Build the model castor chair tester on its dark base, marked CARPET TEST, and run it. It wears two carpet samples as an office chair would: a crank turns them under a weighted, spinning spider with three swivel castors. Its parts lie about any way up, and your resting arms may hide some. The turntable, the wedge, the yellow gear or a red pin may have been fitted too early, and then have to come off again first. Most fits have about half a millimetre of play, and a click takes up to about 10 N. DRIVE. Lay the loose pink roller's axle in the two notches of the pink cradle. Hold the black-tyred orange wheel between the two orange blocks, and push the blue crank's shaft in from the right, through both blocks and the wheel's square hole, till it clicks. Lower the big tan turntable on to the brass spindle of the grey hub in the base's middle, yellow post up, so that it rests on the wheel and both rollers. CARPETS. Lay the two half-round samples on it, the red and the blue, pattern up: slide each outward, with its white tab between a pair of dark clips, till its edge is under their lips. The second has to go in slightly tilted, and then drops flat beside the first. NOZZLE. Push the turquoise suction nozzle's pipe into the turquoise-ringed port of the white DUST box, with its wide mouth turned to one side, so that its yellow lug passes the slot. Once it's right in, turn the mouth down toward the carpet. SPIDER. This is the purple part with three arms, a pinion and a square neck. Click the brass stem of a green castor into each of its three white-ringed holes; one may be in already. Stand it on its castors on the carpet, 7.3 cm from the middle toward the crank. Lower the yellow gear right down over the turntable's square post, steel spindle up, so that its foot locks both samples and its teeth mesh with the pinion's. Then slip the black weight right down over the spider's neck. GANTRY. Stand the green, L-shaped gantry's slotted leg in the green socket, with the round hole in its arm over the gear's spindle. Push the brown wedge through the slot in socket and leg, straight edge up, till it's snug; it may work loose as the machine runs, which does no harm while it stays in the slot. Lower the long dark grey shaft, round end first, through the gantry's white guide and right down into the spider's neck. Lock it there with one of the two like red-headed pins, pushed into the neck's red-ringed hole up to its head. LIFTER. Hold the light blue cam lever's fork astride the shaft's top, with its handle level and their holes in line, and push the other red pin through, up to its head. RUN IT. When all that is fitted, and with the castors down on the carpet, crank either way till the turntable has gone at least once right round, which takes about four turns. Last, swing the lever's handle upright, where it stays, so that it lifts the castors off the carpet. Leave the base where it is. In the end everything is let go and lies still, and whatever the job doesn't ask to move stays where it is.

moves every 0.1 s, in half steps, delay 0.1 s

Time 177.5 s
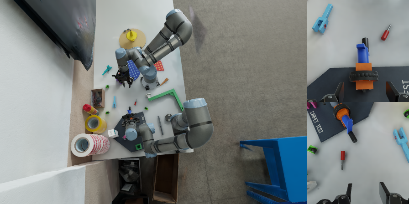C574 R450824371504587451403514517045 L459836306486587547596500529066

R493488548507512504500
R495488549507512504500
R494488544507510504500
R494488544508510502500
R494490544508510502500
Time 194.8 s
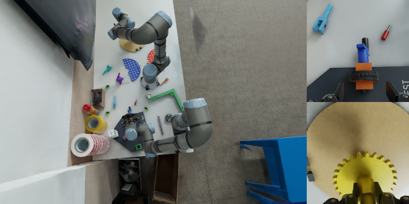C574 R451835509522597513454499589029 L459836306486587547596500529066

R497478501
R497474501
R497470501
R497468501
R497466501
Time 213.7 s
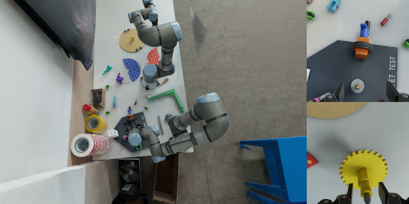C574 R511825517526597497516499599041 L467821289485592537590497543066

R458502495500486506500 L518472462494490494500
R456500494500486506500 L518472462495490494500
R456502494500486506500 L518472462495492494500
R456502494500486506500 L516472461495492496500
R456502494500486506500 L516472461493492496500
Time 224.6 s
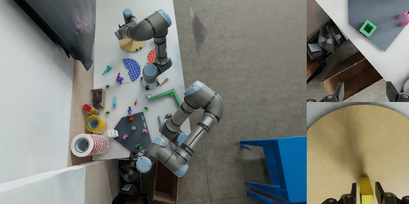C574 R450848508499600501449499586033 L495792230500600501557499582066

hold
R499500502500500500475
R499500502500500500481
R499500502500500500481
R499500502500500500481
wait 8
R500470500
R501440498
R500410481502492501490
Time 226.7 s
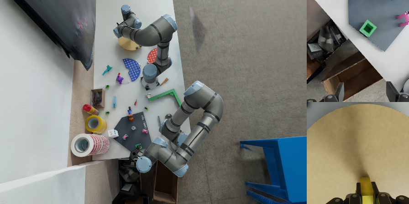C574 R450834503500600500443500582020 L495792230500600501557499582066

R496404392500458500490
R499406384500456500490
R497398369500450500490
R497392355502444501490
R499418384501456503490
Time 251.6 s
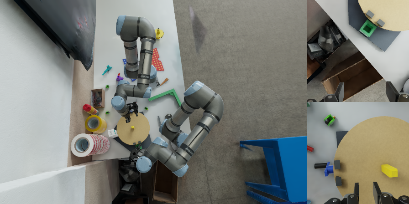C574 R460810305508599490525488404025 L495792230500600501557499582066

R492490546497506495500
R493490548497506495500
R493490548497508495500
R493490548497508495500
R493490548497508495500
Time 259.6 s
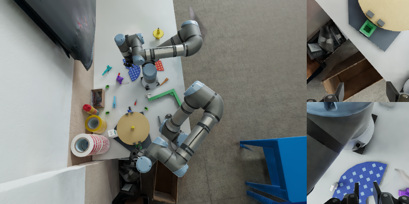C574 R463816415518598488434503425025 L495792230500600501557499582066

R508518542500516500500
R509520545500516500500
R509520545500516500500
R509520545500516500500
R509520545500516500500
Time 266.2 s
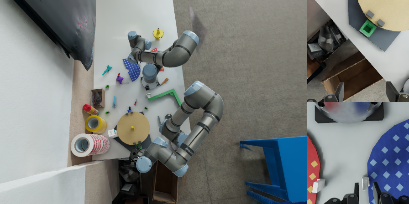C574 R471847439509597477409499459025 L495792230500600501557499582066

R504516495
R504514495
R504514495
R504512495
R504510495
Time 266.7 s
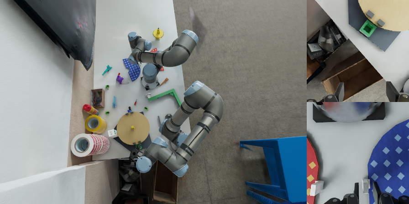C574 R471849438509597477409499459025 L495792230500600501557499582066

R504510495
R503510497
R503510497
R503510497
R503510497
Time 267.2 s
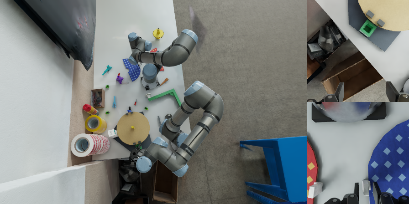C574 R471850438509597477409499459025 L495792230500600501557499582066

R503510497
R503510497
R504510495
R503508497
R503506497
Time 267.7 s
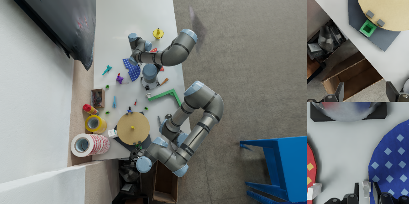C574 R471852438509597477409499459025 L495792230500600501557499582066

R503506497
R503504497498500499475
R503504497498500499475
R501502498498500499475
hold
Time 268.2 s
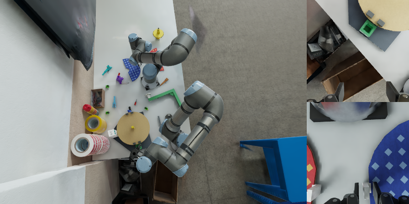C574 R471852437510597477409499459021 L495792230500600501557499582066

R500500500500500500483
R500500500500500500491
R500500500500500500491
R500500500500500500491
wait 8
R500470500
R498440499
R488408486502492501491
R474386475501484503491
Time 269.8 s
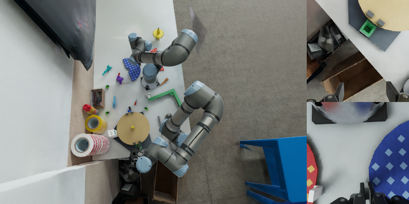C574 R472850437510597476409499459009 L495792230500600501557499582066

R460372446503470505491
R449366421505460506491
R449366394505450506491
R461398410505458504491
R467404397505456504491
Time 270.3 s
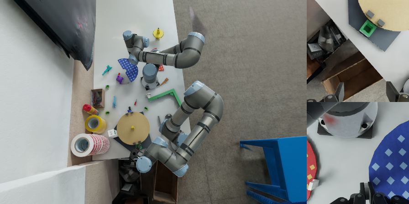C574 R466832428512597479416499445009 L495792230500600501557499582066

R478426416503464503491
R484442426504470501491
R490454438502476501491
R493464448502480501491
R494468452502482501491
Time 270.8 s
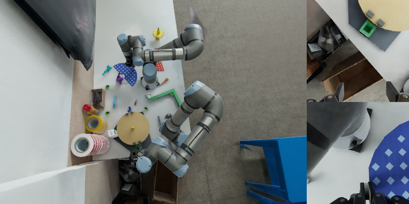C574 R462821416515598484428499431009 L495792230500600501557499582066

R495470456502482501491
R495472456502484501491
R496478467502488501491
R498480466502488501491
R498480466500488500491
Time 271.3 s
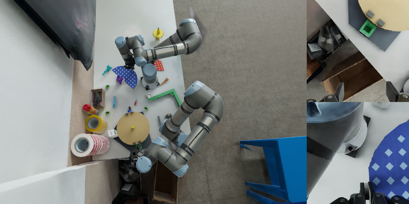C574 R461818409516598486434500425009 L495792230500600501557499582066

R497480461500486500491
R499478458500484500491
R499478456502484501491
R499478456502484501491
R499478456502486501491
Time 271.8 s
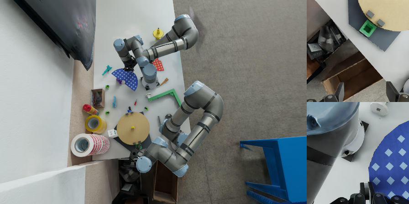C574 R461815404518598488440501420009 L495792230500600501557499582066

R499478456500486500491
R501480456500486500491
R502480454500486500491
R502482454500484500491
R502482453500484500491
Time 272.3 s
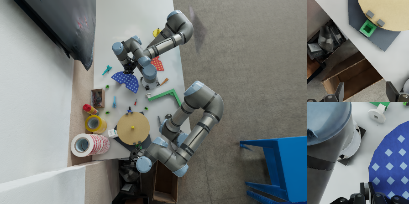C574 R461812397519598490446502416009 L495792230500600501557499582066

R502482453500484500491
R502482453501484498491
R501484458503486499491
R501486456503486499491
R501486456503486499491
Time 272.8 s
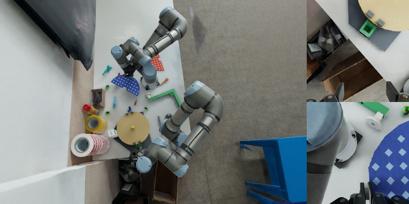C574 R462810390520598492453502412009 L495792230500600501557499582066

R502486454500486500491
R502486453500486500491
R502486453500486500491
R503486451500486500491
R503488451501486498491
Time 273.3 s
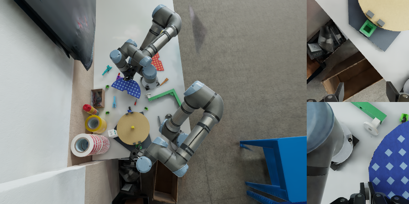C574 R462809383522597494460503408009 L495792230500600501557499582066

R503488451501486498491
R503488451501486498491
R503490451501486498491
R503490451500484500491
R503490451500484500491
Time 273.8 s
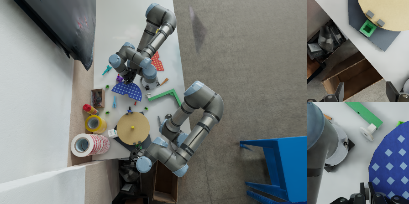C574 R462807376523597496467504406009 L495792230500600501557499582066

R503492451498484499491
R501492450499486497491
R501492450499486497491
R501492450501486498491
R501492450500486500491
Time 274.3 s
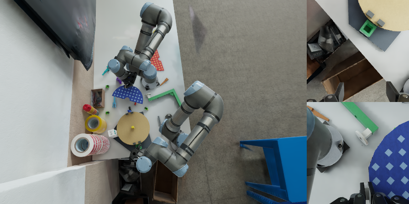C574 R463807369524597498474504403009 L495792230500600501557499582066

R502494448500484500491
R502494448498484499491
R502496448498484499491
R501496450499484497491
R501496450499486497491
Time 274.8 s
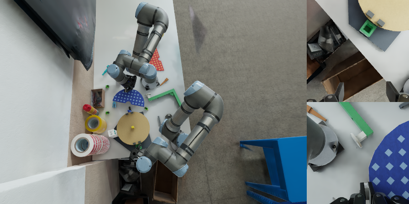C574 R463806361525597500482504402009 L495792230500600501557499582066

R501496450499486497491
R501496450498486499491
R501498450498486499491
R499500449498486499491
R499500449498486499491
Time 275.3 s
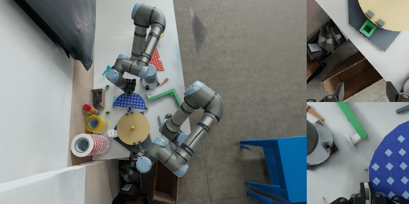C574 R463806354526597501489504401009 L495792230500600501557499582066

R499500449498484499491
R497500449498484499491
R497502449498484499491
R497502449498486499491
R497502449498486499491
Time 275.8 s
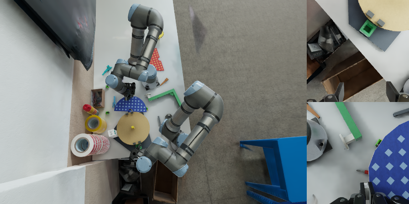C574 R463807347526596503497504400009 L495792230500600501557499582066

R497504449498486499491
R495504450498486499491
R495506450498486499491
R495506450498486499491
R493506450498486499491
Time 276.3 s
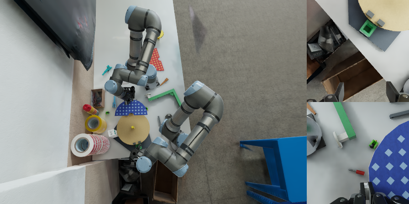C574 R462808340526596504504503400009 L495792230500600501557499582066

R493508450498484499491
R493508450496484499491
R492508451496484501491
R492510451496486501491
R490512453496486501491
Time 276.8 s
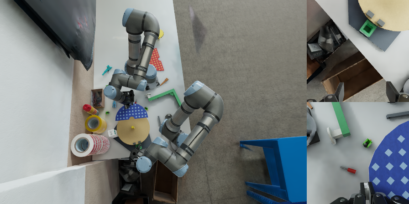C574 R461810332527596505512502401009 L495792230500600501557499582066

R487514454497486501491
R487516454497486501491
R487516456497486501491
R487518456497486501491
R487518456496486501491
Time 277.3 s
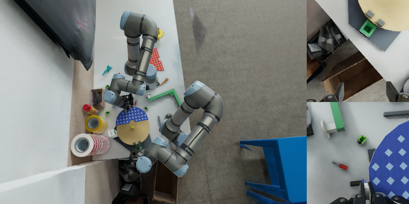C574 R460812326526596506518501402009 L495792230500600501557499582066

R487518456496488501491
R487522462496490501491
R489524467497492501491
R491526474497494501491
R491528481497494501491
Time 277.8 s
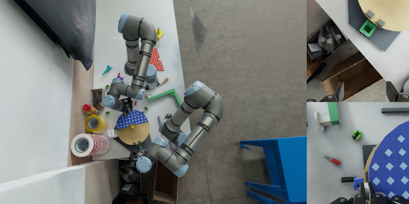C574 R458816320526596506525499403009 L495792230500600501557499582066

R493526483
R493526487
R495522490
R496520492
R497520495
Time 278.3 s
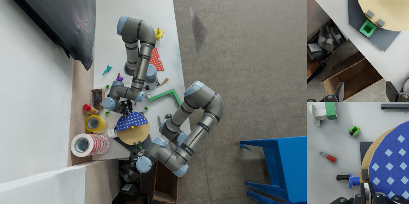C574 R457820317525597506527499404009 L495792230500600501557499582066

R499518497
R498518499
R498516499
R498514499
R498512499
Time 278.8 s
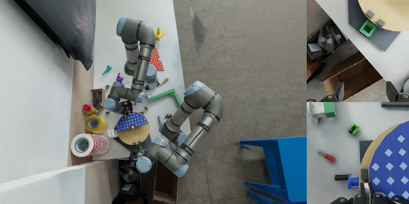C574 R457823317525597506527498404009 L495792230500600501557499582066

R498512499
R498510499
R499510502
R499508502
R499508502
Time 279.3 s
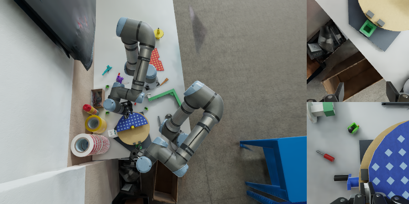C574 R457824317525597506527498404009 L495792230500600501557499582066

R498506499
R498506499
R498506499
R498508499
R498508499
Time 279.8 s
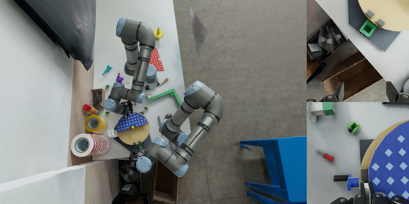C574 R457826317525597506527498404009 L495792230500600501557499582066

R498508499
R498508499
R498506499
R497502501
R499500502
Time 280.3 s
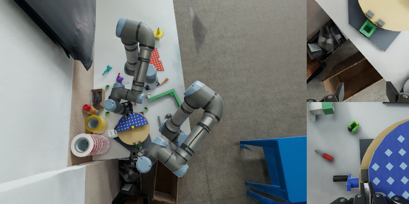C574 R457827317525597506527498404009 L495792230500600501557499582066

R499500502
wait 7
R502504494500498500491
R502508492
R503510490501496498491
R502512492
R502512494
R502512494
R501512496
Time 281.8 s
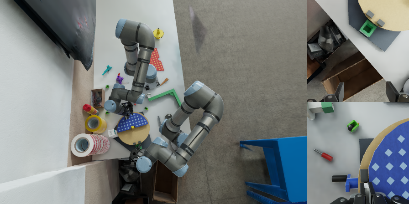C574 R457828316525597506528499404009 L495792230500600501557499582066

R501514498
R503514499
R502514501
R502512501
R502510501
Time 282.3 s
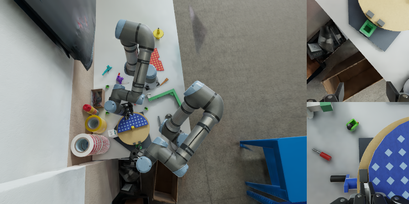C574 R457830316525597506529498404009 L495792230500600501557499582066

R502510501
R502508501
R499506502
R499506504
R499504504
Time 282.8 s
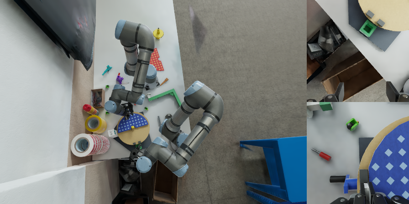C574 R457831316525597506529498404009 L495792230500600501557499582066

R499504504
R498502506
R498502506
R498502506
R498500508
R498500508
R498500508
R500500508
R500500506502500501491
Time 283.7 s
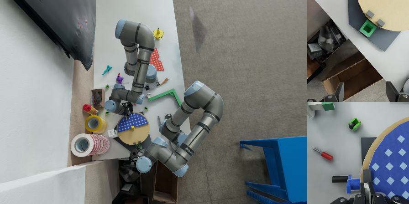C574 R457831317526596506529498404009 L495792230500600501557499582066

R499500504504500501491
hold
hold
hold
hold
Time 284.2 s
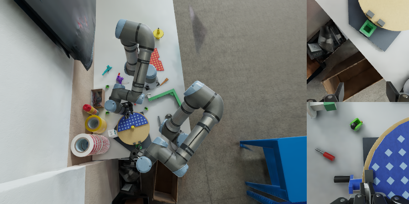C574 R457831318525597507529500404009 L495792230500600501557499582066

hold
R501502498500500500514
R501500498500500500514
R500500500500500500514
R500500500500500500514
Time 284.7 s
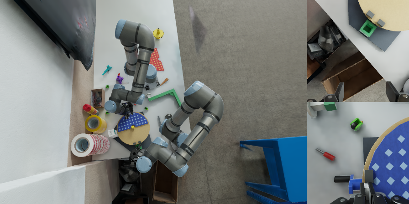C574 R457831318525596508529500404009 L495792230500600501557499582066

R500500500500500500513
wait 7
R498486499
R494474498
R485438495
R477408493
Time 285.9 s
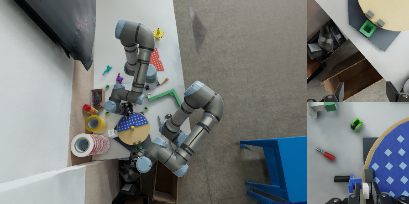C574 R457830318525596508529501404023 L495792230500600501557499582066

R479418493
R484438497
R490462499
R494480500
R496490501
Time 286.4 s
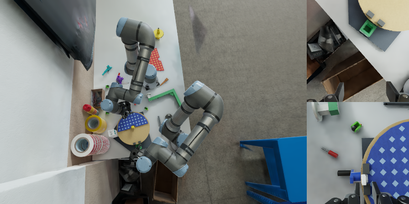C574 R454820317525596508529501404023 L495792230500600501557499582066

R497496501
hold
hold
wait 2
R504474539496506501500 L500460500
R507448578493512502500 L500420500
